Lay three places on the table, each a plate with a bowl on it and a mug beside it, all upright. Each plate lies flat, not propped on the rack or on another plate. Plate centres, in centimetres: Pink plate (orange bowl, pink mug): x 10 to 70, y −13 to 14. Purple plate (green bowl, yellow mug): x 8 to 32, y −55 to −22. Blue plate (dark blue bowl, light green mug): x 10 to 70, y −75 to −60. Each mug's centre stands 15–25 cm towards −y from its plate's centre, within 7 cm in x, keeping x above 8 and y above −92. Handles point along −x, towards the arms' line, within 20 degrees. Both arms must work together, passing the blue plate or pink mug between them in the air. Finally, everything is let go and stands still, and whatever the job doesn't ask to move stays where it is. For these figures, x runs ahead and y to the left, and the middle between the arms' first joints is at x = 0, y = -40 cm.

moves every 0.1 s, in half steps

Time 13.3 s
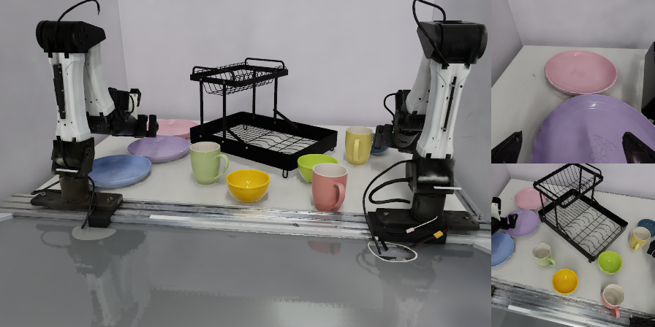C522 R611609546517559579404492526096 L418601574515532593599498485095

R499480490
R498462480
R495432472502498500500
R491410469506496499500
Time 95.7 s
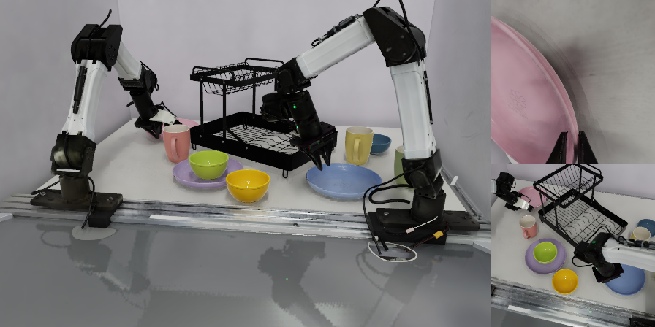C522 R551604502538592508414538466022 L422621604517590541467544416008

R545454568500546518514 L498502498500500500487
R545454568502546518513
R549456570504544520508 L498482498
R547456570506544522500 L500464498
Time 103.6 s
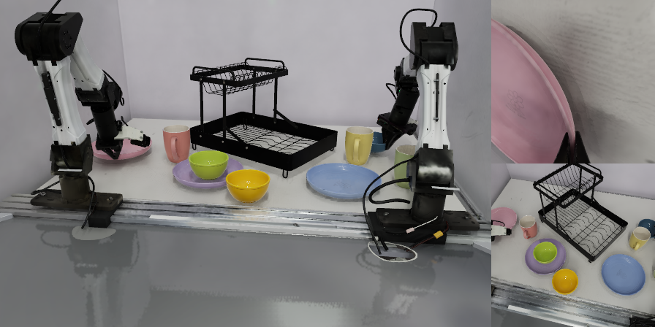C522 R610617565482597518442475577005 L401620550496590542511543410004

R503440510506498499495 L494504503504494500497
R503440510508498499495 L494508499502494500497
R503438510508498499495 L494508499
R503438510508500497495 L494506499
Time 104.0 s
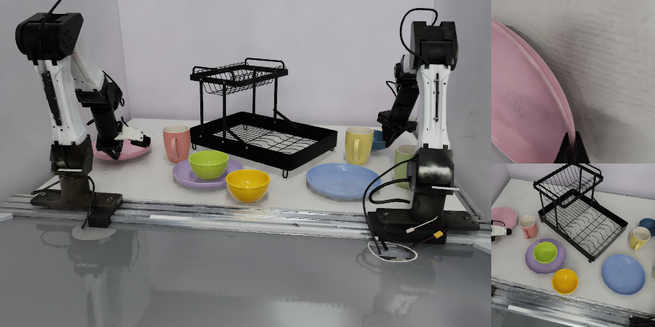C522 R610615565481597516442476577005 L401620550496590543511543411004

R503434512510500497495 L494506499
R505438514510500497495 L494506497
R503442512512498497495 L494506497
R503444514512498499495 L494504497
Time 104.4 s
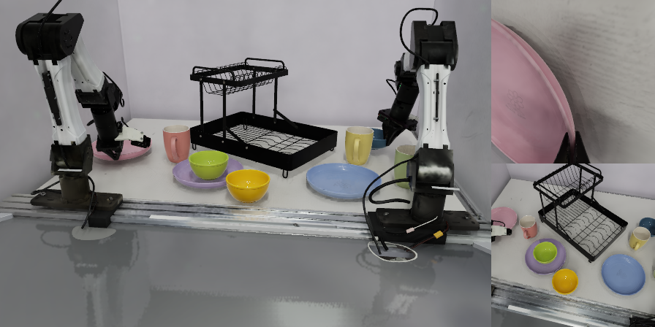C522 R610614565481597516442476578005 L401621550496590544511544411004

R503446514512498499495 L494504497
R503446514512498499495 L494502499
R503446514512498497495 L496500500
R503450514512498497495
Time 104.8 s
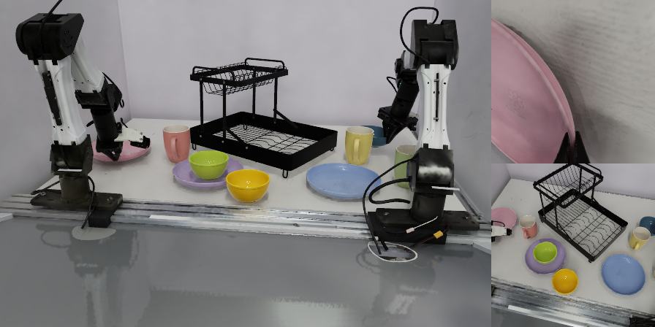C522 R610612565481597516442476577005 L400621550496590543513544411004

R503462510510500497495
R502482504
hold
R500512496
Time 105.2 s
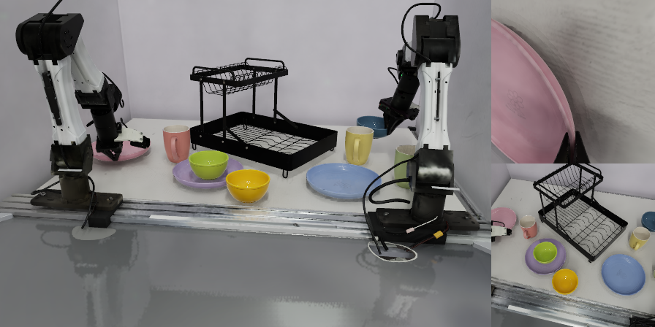C522 R611605567482596522441472576005 L400621550496590543513544411004

R500514498
R500514498
R500512498
R500512498
R500512498
R500512498
R500512498
R500512498
R507498493496504500504 L500500500500500500520
R513486491496510500500 L500498500500500500520
R520458478496518498500 L500498500500500500517
R525432469496524498500 L500500496
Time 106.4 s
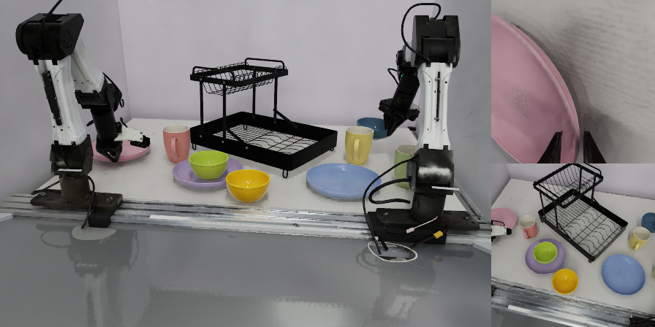C522 R611606565483597519443475578006 L400621550495589544513545412022

R524406454498526496500 L502480484
R519378442502524496500 L503460474
R499370430504514496500 L506436461
R480382416502504496500 L510422453
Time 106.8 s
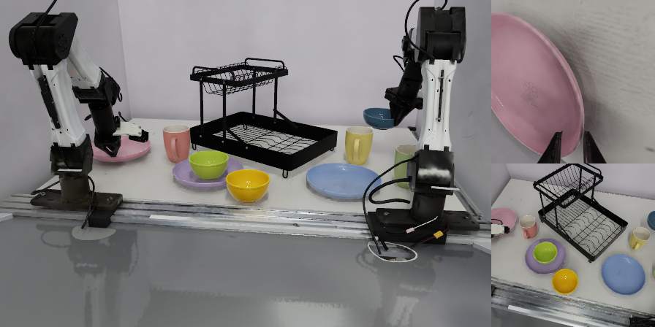C522 R612593559486597520449476582006 L400614549495588548514548413022

R463416407496494498500 L515440450490504501500
R450450400492488499500 L521464446482508502500
R454472418490486499500 L521492450478508500500
R448482423492480499500 L535500448474516502500
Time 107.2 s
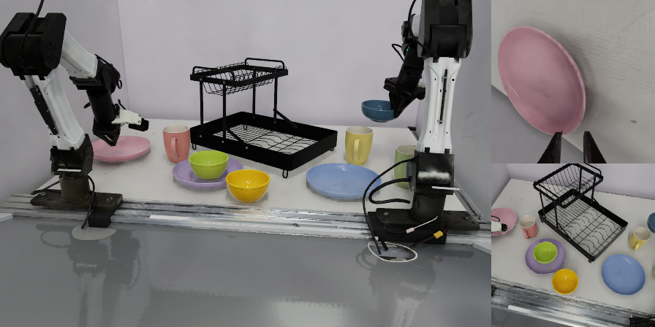C522 R607585547486598517446478581006 L402606546496589546511546412022

R447484425496474498500 L549496449476524502500
R453486430498476498500 L552492455480526502500
R449486429500472498500 L558494454478530502500
R447490431502470498500 L562496450476534502500
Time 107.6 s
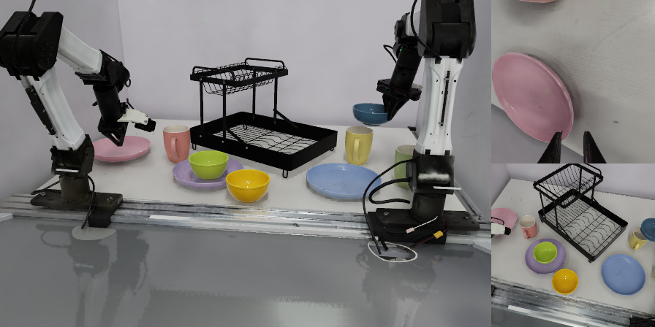C522 R599585537484598512436480575006 L410604542500591540500540409022

R454496436502472498500 L560498454478534502500
R452502434504470500500 L564504450476536504500
R454506436506470499500 L565508446472540505500
R458508442504474500500 L559508448474538506500
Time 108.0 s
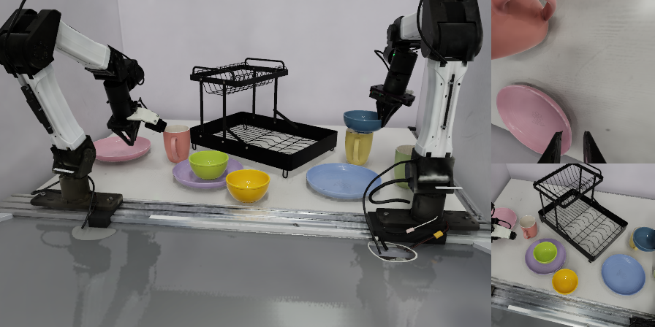C522 R592587528483598509428482567006 L418603538504594535486535407022

R456514444506472499500 L561504446474542506513
R457522448508470501500 L563504442474544506513
R463526453506474501500 L555504445476540506508
R465530453506474501500 L561504442476542506500
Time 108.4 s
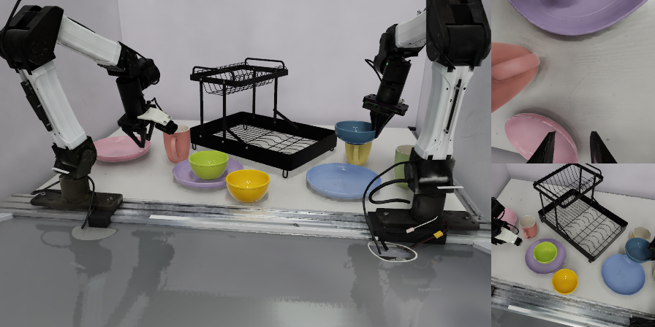C522 R585591517482598505419482555006 L429602533508596527467528410035

R466536457508474501500 L564504436477544508500
R472532464506478501500 L553504443478540506500
R475536466506480501500 L556504438479542508500
R477538472508482501500 L556502434479544508500
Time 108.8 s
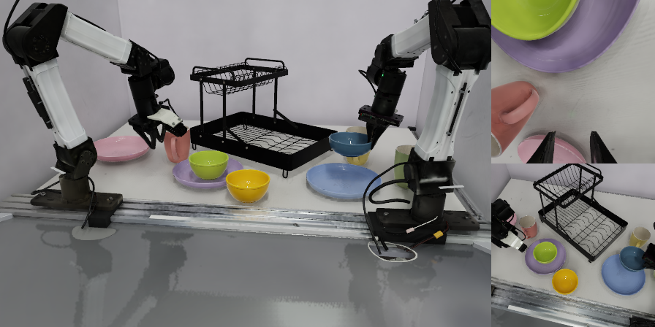C522 R581597511482598503414483548006 L438602529511597521452524415035

R480534476508484501500 L549502441481538510500
R482536478508484501500 L554502435481542508500
R487536487508488503500 L552500433481542510500
R489534489508490503500 L546500437483540510500
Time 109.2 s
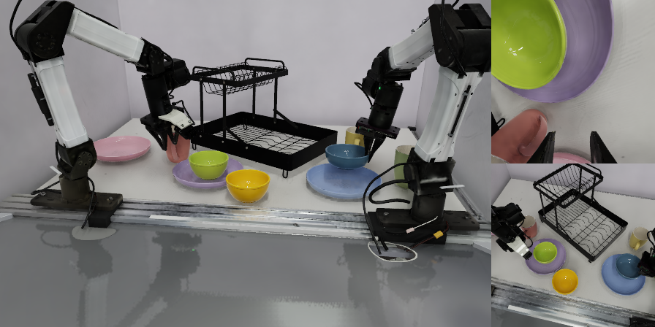C522 R579604506482598502411483541006 L449601523512598515435519426035

R491534493506492501500 L554500431485544509500
R492532501508494503500 L551500429485544509500
R492530503508494503500 L546500433485540511500
R494532503506496501500 L551500429487542511500
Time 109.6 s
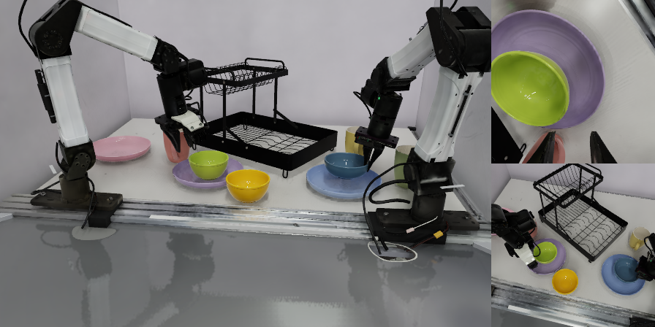C522 R578609505482598503410482540006 L459600516513599511423517438035

R494530503504496502500 L549502427487542511500
R494530503 L547502427489542511500
R498530500 L549502425489542511500
R498526500 L549504425491542509500
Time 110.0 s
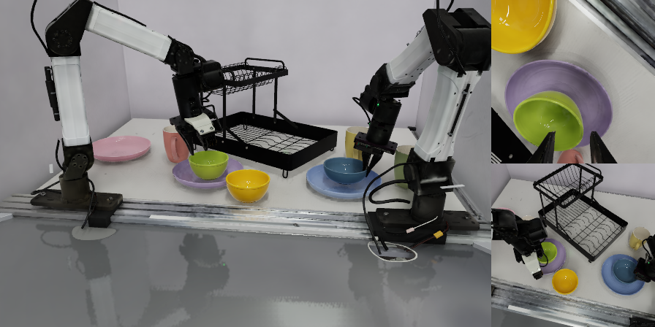C522 R578613505481598504410481539006 L471599508514599507412515455035

R498524500 L549504423491542509500
R498520500 L549508421493542509500
R498518498 L543508428495538509500
R498514498 L534510434495532509500
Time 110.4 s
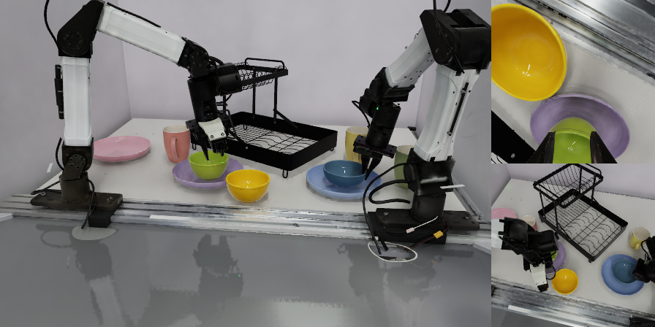C522 R578616505481598505410481539006 L481600499515599505405516471035

R498514496 L523510446495528509500
R498510496 L516514456497522508500
R499510494 L511518463497520506500
R499508494 L507520467497516506500
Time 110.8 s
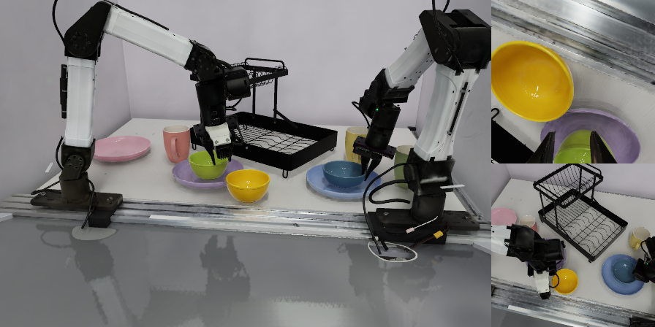C522 R578616506481598505410481539006 L485601494514599504403515479035

R499508494 L502516474497514506500
R499506494 L500518478497512506500
R498504496 L500520480497512506500
L500522480496510504500
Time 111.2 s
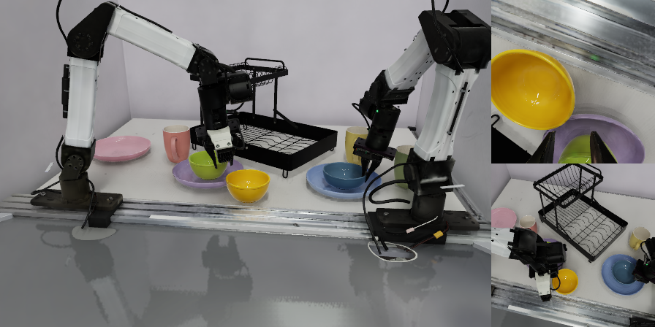C522 R578617505481598505410481538006 L486603493514599504403514481035

L498524480496510504500
L496524480496510504500
L490524481497510506500
L486524479497510508500
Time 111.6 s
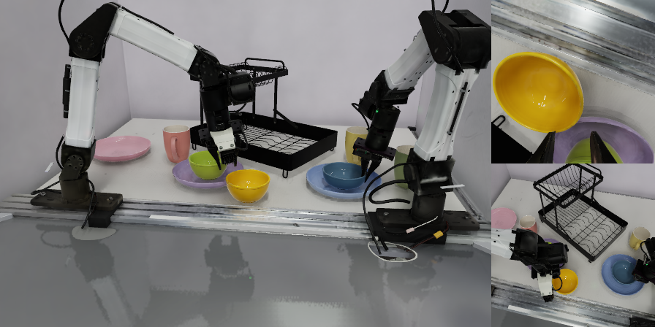C522 R578617505481598505409481538006 L489603493516599504403517481035

L482522480495510511500
L478522480495510513500
L478522480495508513500
L478520480495508513500
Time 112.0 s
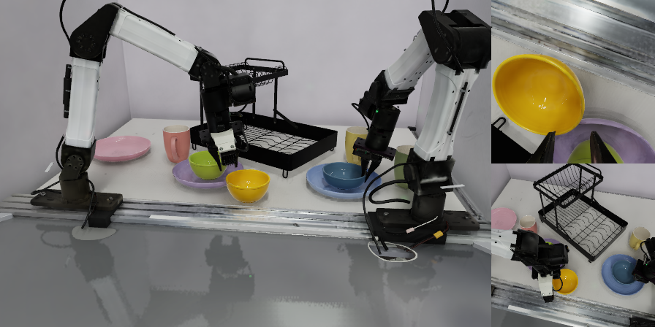C522 R578617505481598505409481538006 L489604493516599504403516483035

L478518482495508511500
L481512486497506508500
L485508491497504506500
L491502495
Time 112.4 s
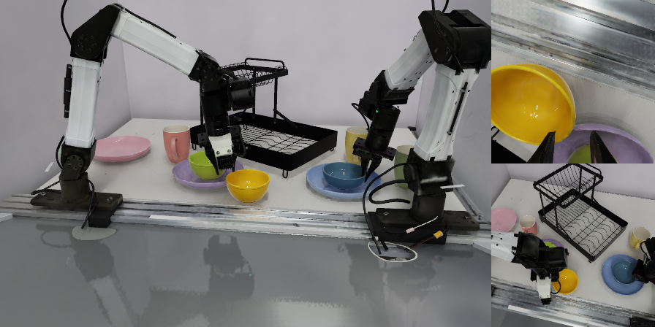C522 R578617505481598505409481538006 L487606491513599502402513486035

L496500496
hold
hold
hold
